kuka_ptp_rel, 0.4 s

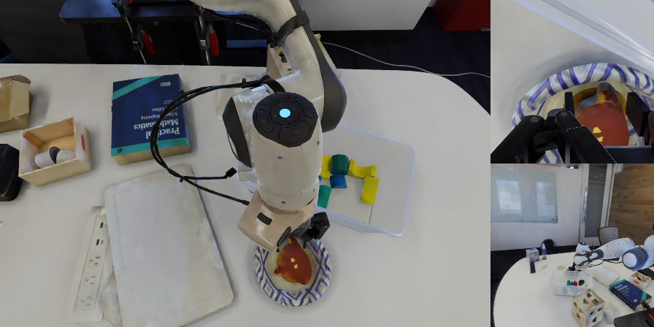R joints 18 97 8 -26 -8 137 14, 769 294 36, 21 12 -97, -11 99 10, 50. Camera 868 215 598, -45 -2 -89, 0 100 -2

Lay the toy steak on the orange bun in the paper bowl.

PTP_REL {A1 -1.89, A2 -17.05, A3 -0.31, A4 -23.11, A5 -0.96, A6 7.75, A7 1.92}
GRIP(50.9)
